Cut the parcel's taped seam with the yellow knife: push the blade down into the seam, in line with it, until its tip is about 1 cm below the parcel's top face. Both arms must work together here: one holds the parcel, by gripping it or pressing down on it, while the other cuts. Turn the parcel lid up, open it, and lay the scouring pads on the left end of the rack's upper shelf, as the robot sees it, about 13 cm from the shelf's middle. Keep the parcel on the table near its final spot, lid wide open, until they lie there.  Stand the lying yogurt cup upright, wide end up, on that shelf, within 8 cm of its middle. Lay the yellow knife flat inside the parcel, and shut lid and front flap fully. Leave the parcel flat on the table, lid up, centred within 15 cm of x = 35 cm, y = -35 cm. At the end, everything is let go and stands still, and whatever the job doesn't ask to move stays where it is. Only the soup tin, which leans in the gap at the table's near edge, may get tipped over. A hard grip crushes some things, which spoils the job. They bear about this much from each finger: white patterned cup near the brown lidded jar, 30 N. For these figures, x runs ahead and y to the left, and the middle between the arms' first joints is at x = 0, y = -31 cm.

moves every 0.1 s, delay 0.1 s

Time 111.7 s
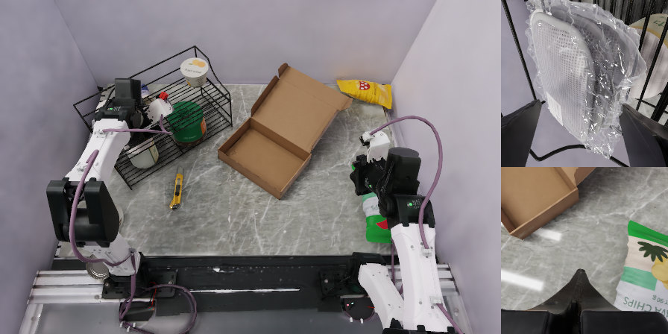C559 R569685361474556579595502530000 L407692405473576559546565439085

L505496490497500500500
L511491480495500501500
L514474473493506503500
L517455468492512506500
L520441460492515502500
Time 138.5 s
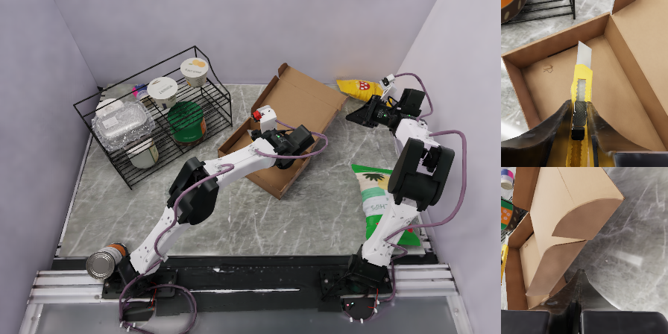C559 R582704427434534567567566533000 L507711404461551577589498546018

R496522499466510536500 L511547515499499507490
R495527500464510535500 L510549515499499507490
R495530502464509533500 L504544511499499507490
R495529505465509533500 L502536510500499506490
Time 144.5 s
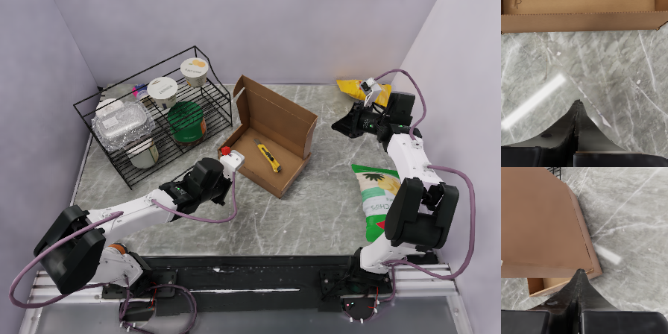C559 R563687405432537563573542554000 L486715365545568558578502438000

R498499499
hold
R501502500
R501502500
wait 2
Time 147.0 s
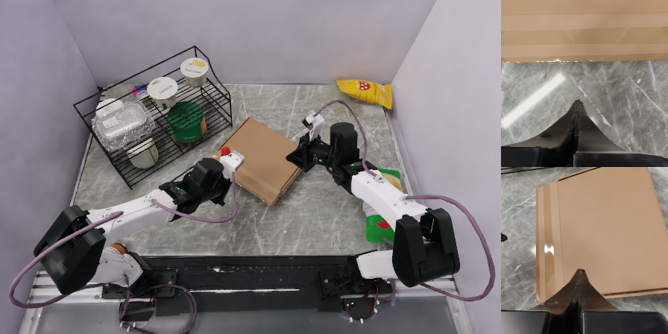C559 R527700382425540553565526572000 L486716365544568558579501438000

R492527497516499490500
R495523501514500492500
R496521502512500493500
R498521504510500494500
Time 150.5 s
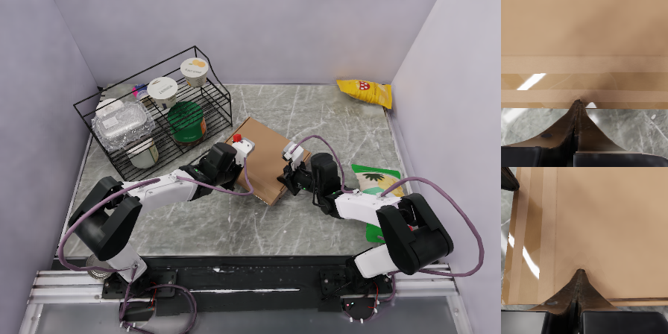C559 R523720377427542555561502579000 L492721379540571557580503440000

R501504498 L513513518507502493500
R502504498 L511519516506501495500
R501504498 L510522515505501496500
R501504498 L511519517505501497500
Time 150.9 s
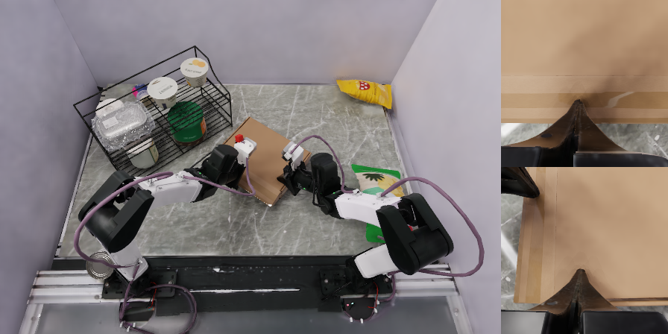C559 R523720377427542555561502579000 L495724382544566561580502440000

R501504498 L512515518505501497500
R501504498 L510512517503502498500
R501504498 L509510515
R501504498 L507504513
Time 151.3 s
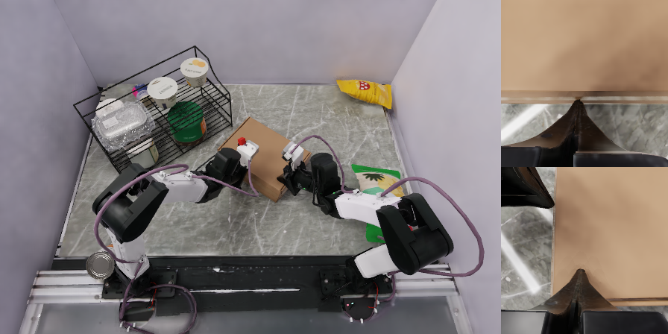C559 R523720377427542555561502579000 L497731385544565561580502440000

R501504498 L508498513503501498500
R504499493495501497500 L501490503503501498500
R507494488491501495500 L494487494503501498500
R514485485491504495516 L487483486502501499514
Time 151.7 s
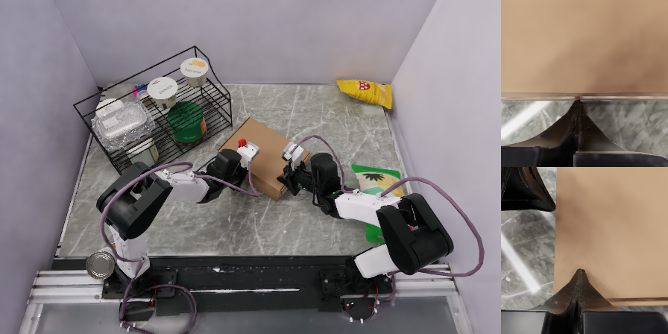C559 R523720376428543555561502579000 L497733385544566561580502440000

R519477483491506495516 L482480480502501499508
R523472482493508496535 L485477482501501499522
R523465484496510498521 L486480484500501500513
R521458487500510500535 L487485484499501502530
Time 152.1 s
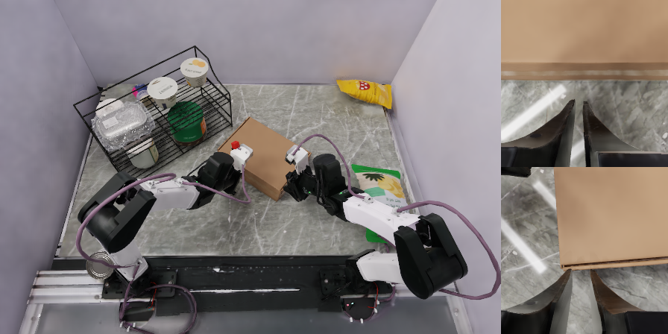C559 R530721368437557553567505574028 L493727380545564563580502440016

R520449492504510502521 L486488483498501502519
R518443495506510504535 L486488482497501503531
R517442496506510504521 L487487482497501502519
R509440502510508507525 L487486482498501502531
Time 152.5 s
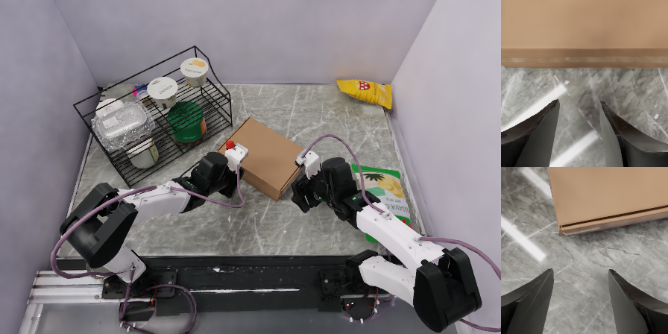C559 R539715361446564555574504567068 L489721376545563563580502440051

R502439508513505509511 L487487482498501502519
R496447512513503510508 L490489486499501501523
R493453514513501510500 L494490490500501500511
R491457515512501510500 L496496494499501501507
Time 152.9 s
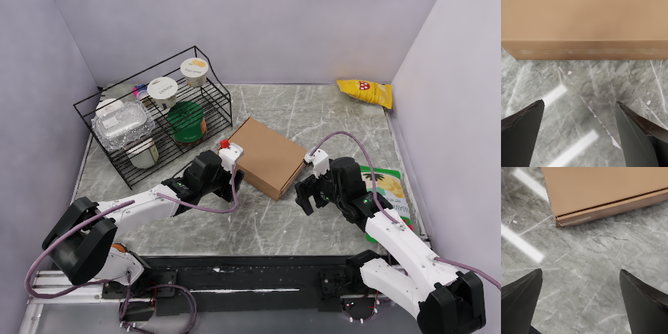C559 R543710359450564559577502563086 L487715373546563563580502440079

R491458515513500510500 L497501495
R490457516513500510500 L498504496
R490457516513500510500 L499503497
R489459515513499510500 L500501498
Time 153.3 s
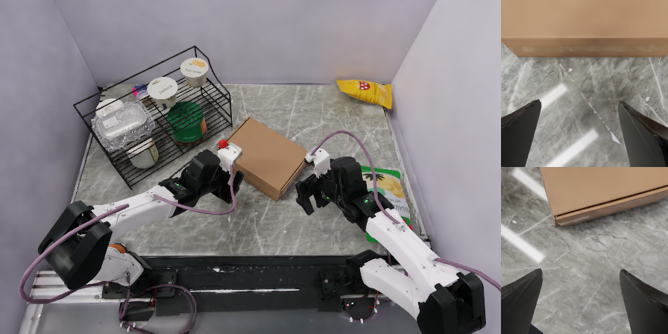C559 R543708360451563560578502562086 L486714372546563563580502440085

R490470511510499508500
R493483507506498505500
R495493504503499503500
R497497503
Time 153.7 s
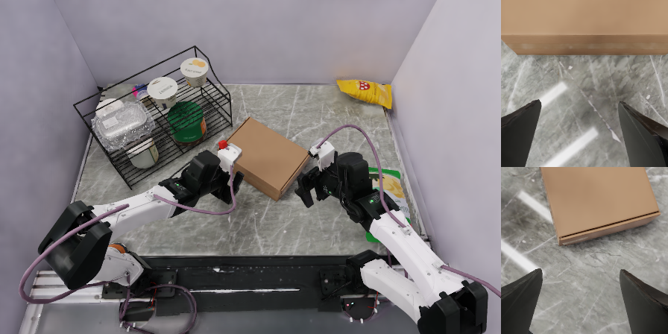C559 R541699363446554565578502563086 L485714371545564562580502440085

R499499502
hold
R501503500 L501498501
R501503499
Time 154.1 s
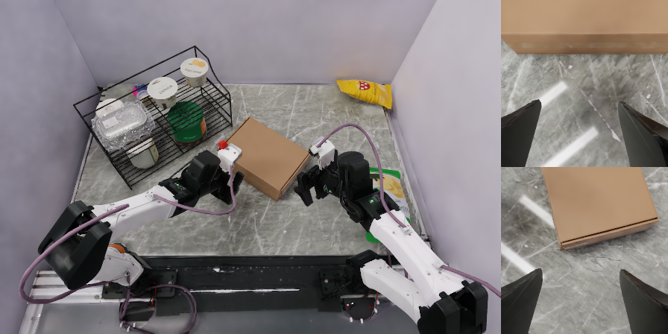C559 R540698363445552565578503563086 L485714371545564562580502440085

R501503499 L501498501
R501503499 L501498501
R501503499 L501498501
R501503499 L501498501
R501503499
R501503499
R495502509503497500500 L506501508503501497500
R489500519507494502500 L510504516505501496500
R482505533510490504500 L515516526506501495500
R477510542513487504500 L519531532505502495500
R475520544511485504500 L517542533503501497500
R475525542510485503500 L514544533502501498500
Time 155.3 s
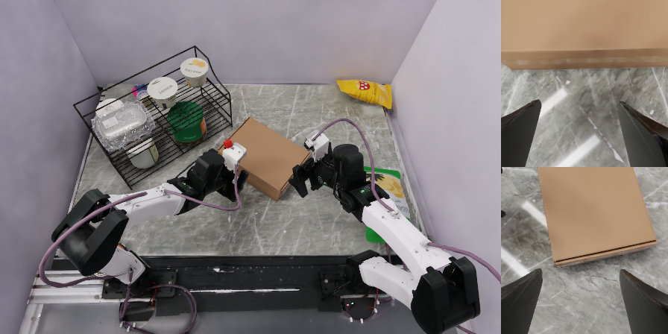C559 R536702373440548564574502568086 L490720377548561563579503438085

R478525534509488503500 L512533528500500499500
R482524528508491503500 L513523526499500499500
R486522517506494502500 L512506521
R491523508504497501500 L509498517502499497500
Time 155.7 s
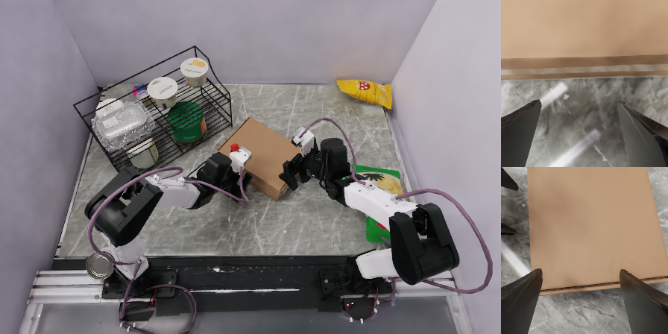C559 R530713383434547559567502574086 L492733382546565560578502438085

R496523499501498500500 L505499513
R498523493499498499500 L505502513
R500517493 L507503515
R499511493 L508504516
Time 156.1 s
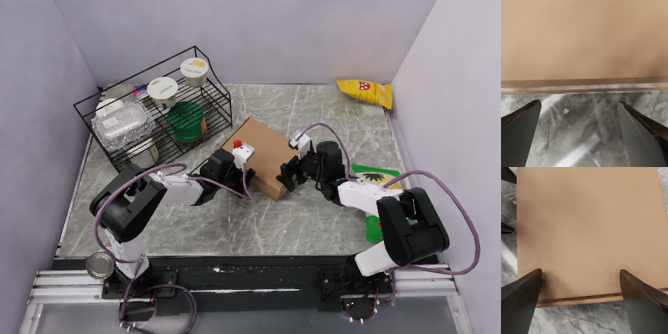C559 R529719385434547558567502574086 L494732384547564561578502438085

R499508494 L508503517
R499508493 L508503517
R500509493 L505503513
R500509493 L501505509
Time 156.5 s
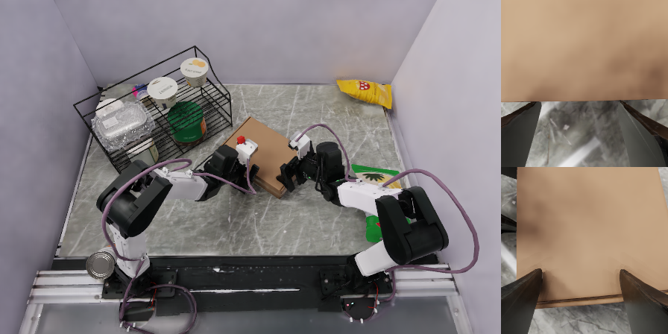C559 R529720385433546559567502574086 L497732389547562562578502438085

R500508493 L499506505
R501509494497499498500 L498506505
R501509494497499498500 L498506505
R501509494497499498500 L498506505
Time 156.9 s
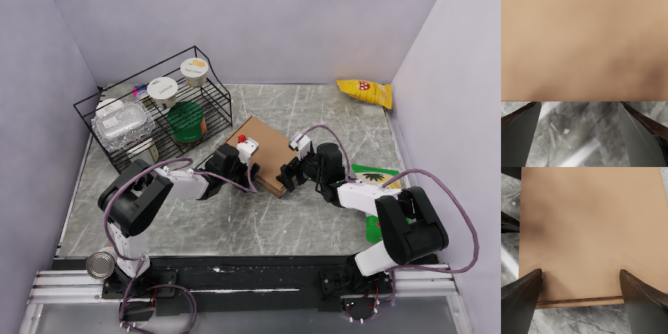C559 R529720385433545559567501574086 L498731389548562562578502438085

R501508494497499498500 L498506504
R501508494496499498500 L499503504
R501508494496499498500 L500500503
R501508494496499498500 L501498502
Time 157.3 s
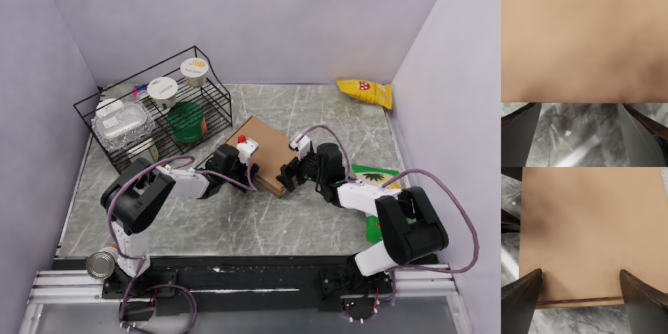C559 R529720385433544559566500575086 L497734390547564561578502438085

R501508494496499498500 L501497502
R501508494496500499500 L501498502
R501507495497500499500 L500497502
R501506495497500499500 L501498502
R501506496497500499500 L501498502
R501506496497500499500 L501498502
R501506496497500499500 L501498502
R501506496497500499500 L501498502
R501506496497500499500 L501498502
R501506496 L501498501
R501506496 L501498501
R501506496 L501498501
R501506496 L501498501
R501506496 L496498496
R501506496 L492497490
R504500490493500498500 L485494480
R506495484489500496500 L477491471499500501500
R518486470486504494500 L470482461497500503500
R527476460487509493500 L468476456494500505500
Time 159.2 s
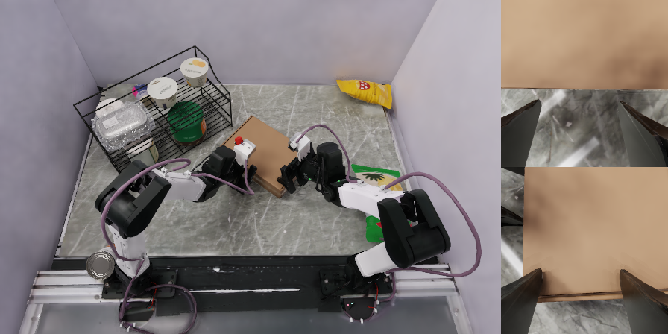C559 R530720382434549556566502575086 L495731387548562563579502438085

R535464454490514495500 L466476453493500506500
R538454456494516496500 L464481450491501507500
R528441477506514502500 L469490456492501507500
R517434497515511506500 L476495464494501506500
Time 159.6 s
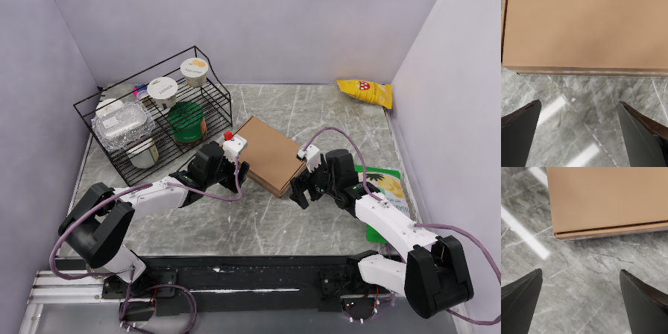C559 R540715364443565550570507571086 L490713381550556566579501439085

R506442514517509507500 L482509472493501506500
R501449525517508507500 L485521475492501507500
R499453529517507507500 L487527478491501507500
R497454531518506508500 L487527479491501507500
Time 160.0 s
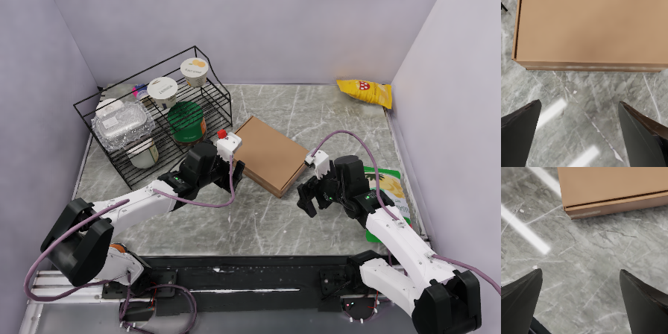C559 R543711357445566551572507569086 L488707378551555567579502439085

R496453532519506508500 L488526479492501507500
R495452533519506509500 L488525480492501507500
R495454531519505508500 L490522482493501506500
R495460527517504507500 L493513488496501504500
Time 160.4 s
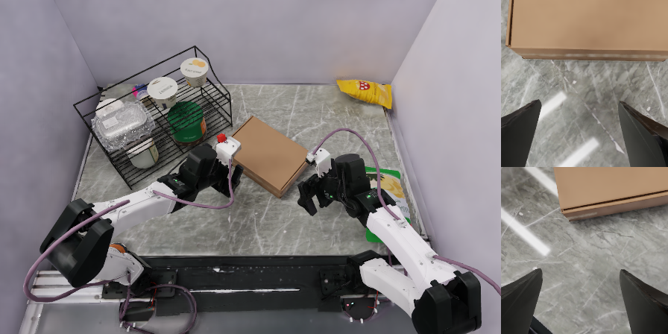C559 R544708359446565554574506567086 L486712375549560564579501439085

R495471521514502506500 L497504494
R496481516510501504500 L500500498
R497488512508500503500 L501498500
R497492509506499502500 L502499501
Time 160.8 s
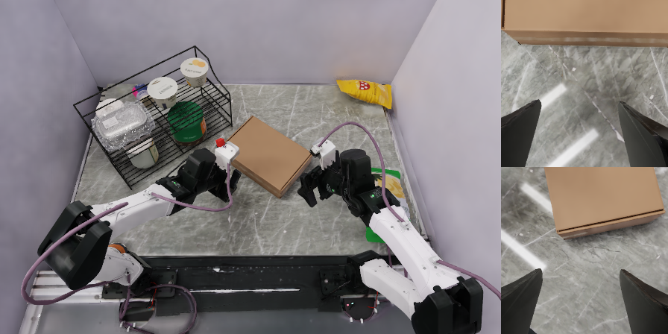C559 R543701363445557561576504565086 L484714373547563562579501439085

R497495506504499501500 L502499501
R498498503 L502499501
hold
R499503499
